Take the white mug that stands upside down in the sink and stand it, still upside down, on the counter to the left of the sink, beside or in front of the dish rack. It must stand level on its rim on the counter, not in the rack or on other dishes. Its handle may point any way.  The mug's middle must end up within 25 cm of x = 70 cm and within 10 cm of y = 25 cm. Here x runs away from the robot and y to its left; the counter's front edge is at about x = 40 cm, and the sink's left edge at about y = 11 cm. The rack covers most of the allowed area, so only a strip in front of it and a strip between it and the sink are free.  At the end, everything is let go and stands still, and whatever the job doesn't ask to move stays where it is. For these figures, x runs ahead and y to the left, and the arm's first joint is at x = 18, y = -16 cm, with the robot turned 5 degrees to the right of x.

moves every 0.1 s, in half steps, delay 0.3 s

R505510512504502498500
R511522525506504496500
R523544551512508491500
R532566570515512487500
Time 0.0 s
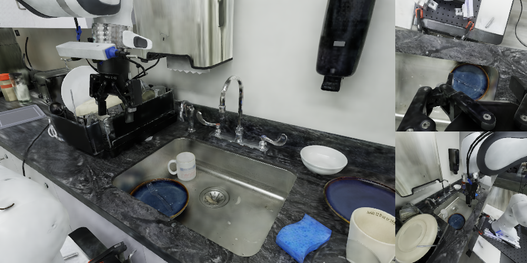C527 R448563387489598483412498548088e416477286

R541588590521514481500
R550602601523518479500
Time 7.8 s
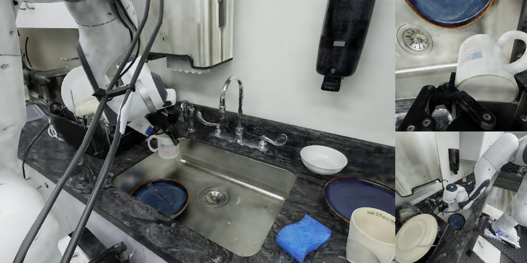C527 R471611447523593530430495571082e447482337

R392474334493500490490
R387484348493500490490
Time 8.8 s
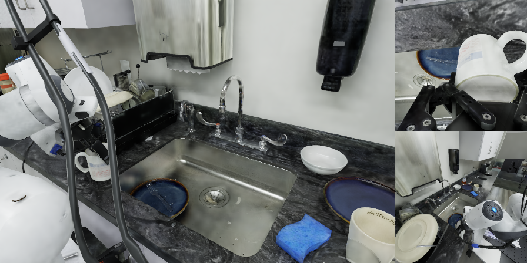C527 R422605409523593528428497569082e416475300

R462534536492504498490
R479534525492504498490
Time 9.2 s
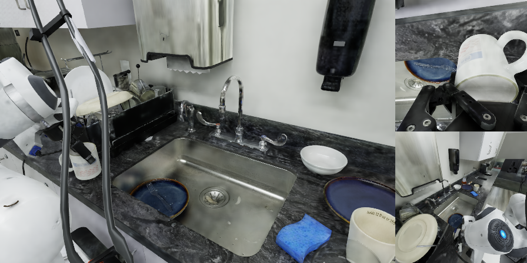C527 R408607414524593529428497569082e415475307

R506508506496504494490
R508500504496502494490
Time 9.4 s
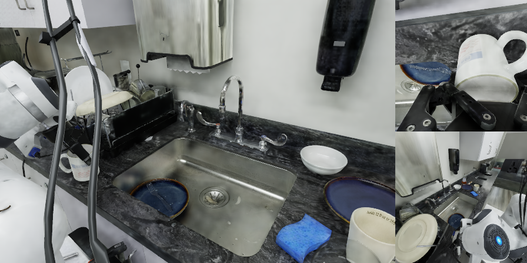C527 R406610416523593528428497570082e417475312

R510494503498502492490
R512494501498502492490
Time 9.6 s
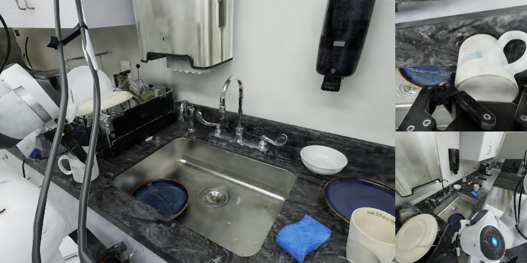C527 R405612416523594527429497570082e419475316

R514494501498502492490
R512494501498502494490
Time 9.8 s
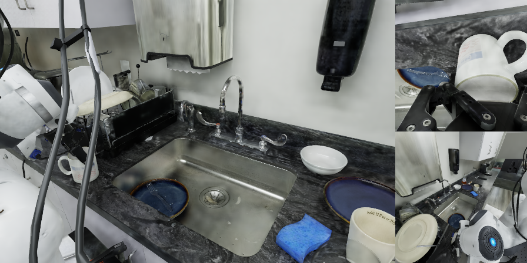C527 R405612416522594527429497570082e419475317

R510496501
R506496500
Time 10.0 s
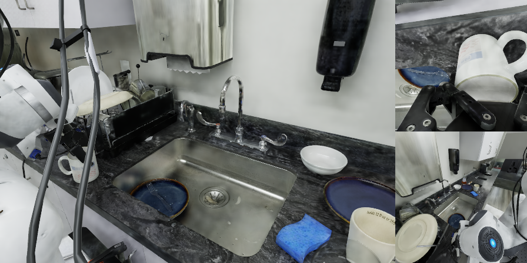C527 R405612416523594526429498571082e419475317

R504498500
hold
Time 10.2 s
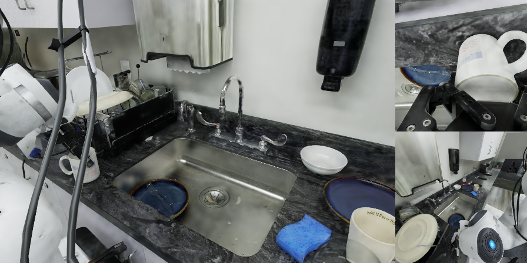C527 R406612417525593525430499571082e419475317

hold
R502504500
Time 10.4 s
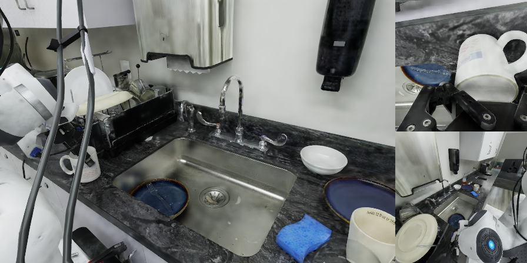C527 R406612417525593525430500571082e419475317

R502510500
R500512500
R498518498
R496524498
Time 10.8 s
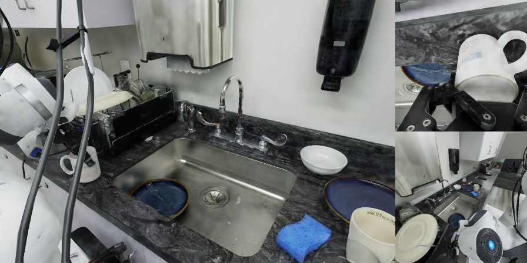C527 R407612417526593525430500571082e419475317

R494524498
R492526498
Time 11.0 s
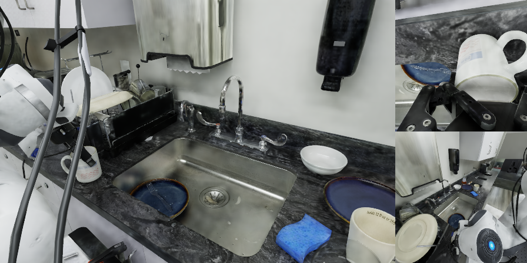C527 R407612417527593526429501571082e419475318

R500500500500500500490
R500500500
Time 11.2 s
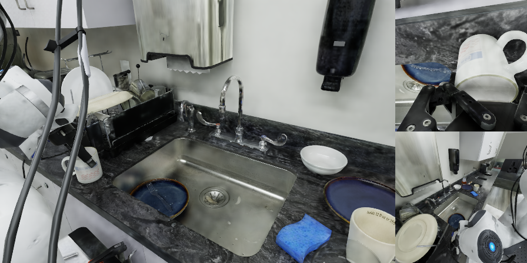C527 R408613417527592526429501571082e420475318

hold
hold
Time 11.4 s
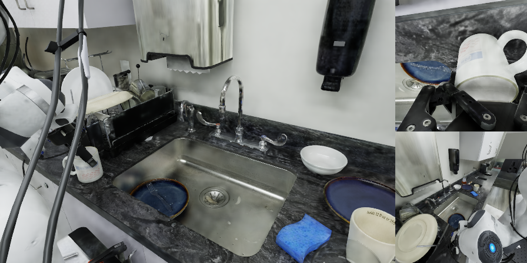C527 R408613418528592527429501571082e420475319

R500500498500500500514
R498500498500500500507
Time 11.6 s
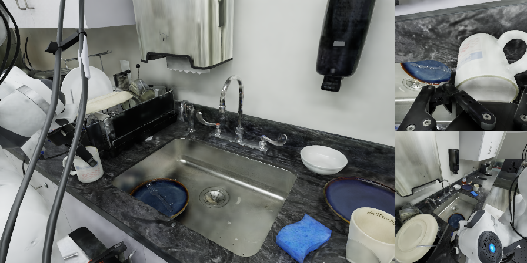C527 R408613418528592527429501571082e420475319

R498500498500500500507
hold
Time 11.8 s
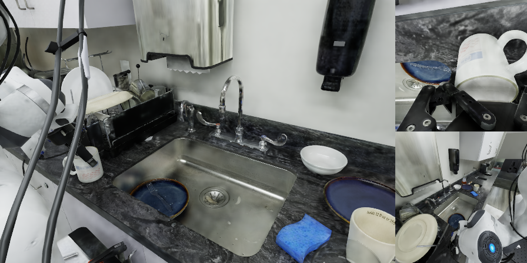C527 R408613418528592527429501571082e420475319

R500504494
R500506492
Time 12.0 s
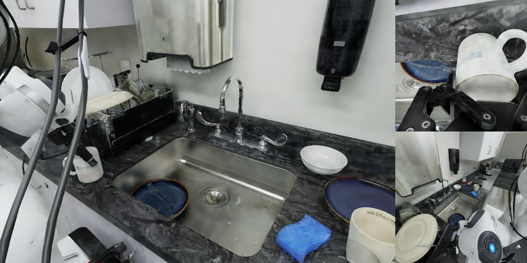C527 R408612418528592528429501571088e420475319

R500506494
R500506494
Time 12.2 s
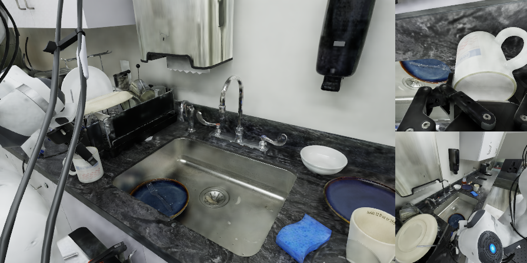C527 R408612418529592528429500571088e420475319

R500506494
R500506494
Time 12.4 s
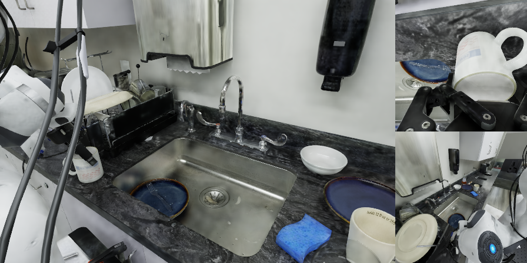C527 R408612418529592528429500571088e420475319

R500506496
R500504498
hold
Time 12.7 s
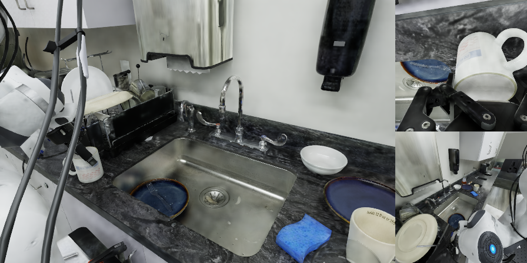C527 R408612418529592528429501571088e420475319

R498494500
R496486500
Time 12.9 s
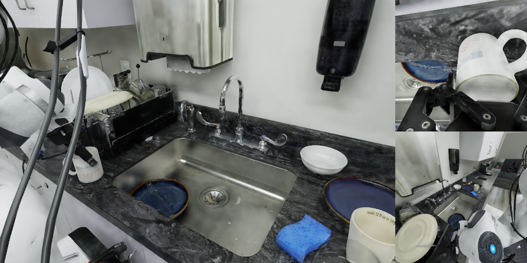C527 R408612418529592527429501571088e420475319

R494472498
R494456496
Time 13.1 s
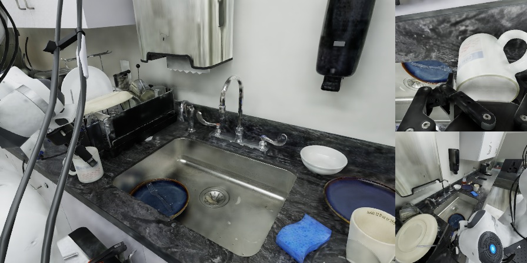C527 R408613417529592527429501571088e420475319

R494442494
R495432490504498496500
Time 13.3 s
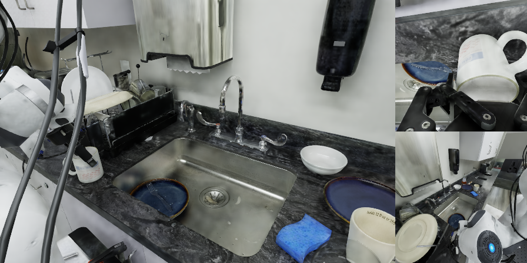C527 R408612417528592526430501571088e419475318

R495422484504498494500
R493416480506500496500
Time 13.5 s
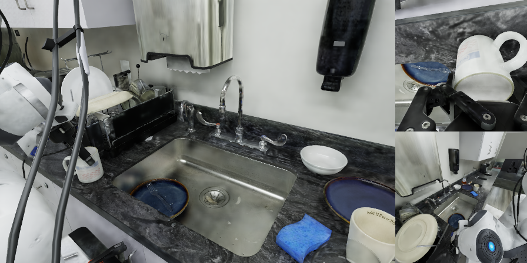C527 R406610417526593525430501571088e418475316

R491416476506500496500
R489418475504500496500
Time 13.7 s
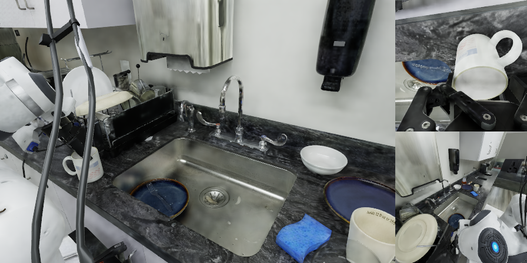C527 R405607417526593525429501571088e416475311

R493434476
R495448480
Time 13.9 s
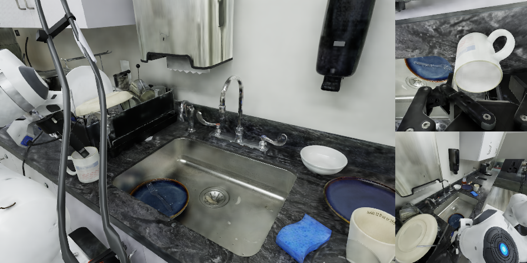C527 R404601416526593525429501571088e414475305

R501466488
R504480492
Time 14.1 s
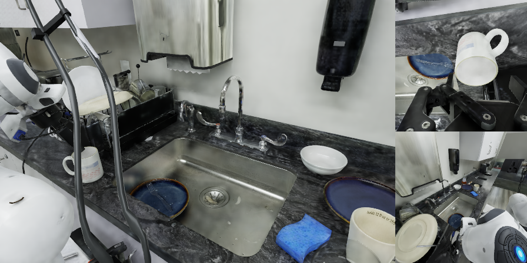C527 R403596414527593526429501571088e413476299

R506488496
R506494496
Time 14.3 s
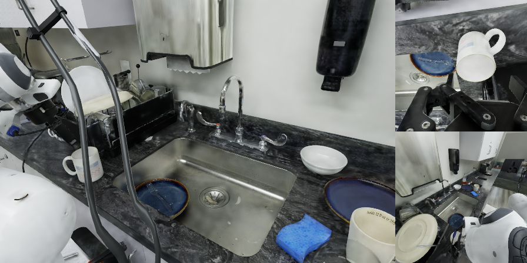C527 R402593413528592527429501571088e412477295

R504494496
R504494496
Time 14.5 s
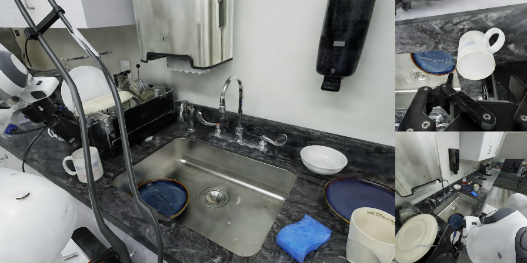C527 R402592413528592527429501570088e412477294

R502494496
R502494496
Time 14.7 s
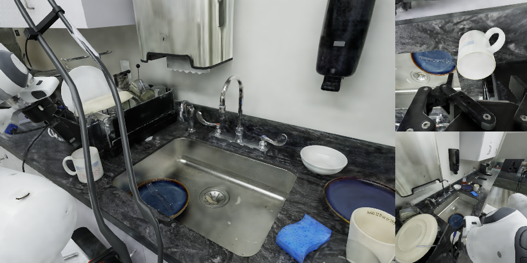C527 R402592413528592527429501571088e412477294

R502496498
hold
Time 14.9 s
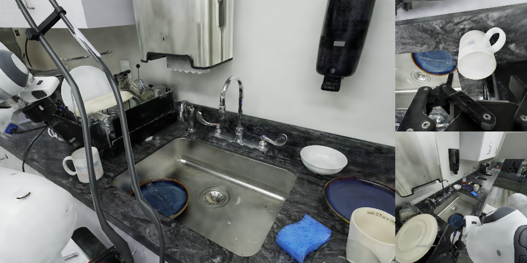C527 R402591413528592527429501571088e412477294

hold
hold
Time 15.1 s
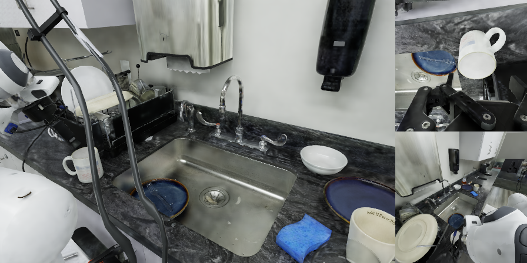C527 R402591412528592527429501571088e412477293

hold
hold
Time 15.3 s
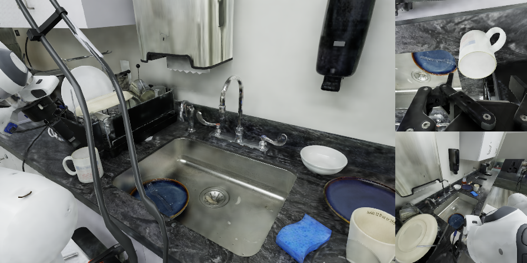C527 R402591412528592527429501571088e412477293

hold
hold
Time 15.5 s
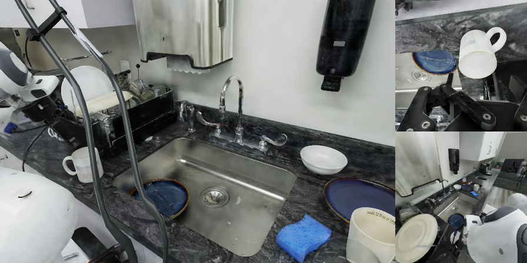C527 R403591412528592527429501571088e412477293

hold
hold
